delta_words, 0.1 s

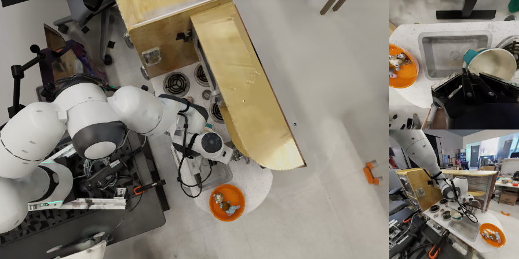R 59 1227 106, 2 100 -1, -34 1 94, 4. Camera 1370, 0 99 17, 100 0 0

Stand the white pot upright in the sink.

R right 13 up 5 near 34 ccw 6 tipleft 1 close 4
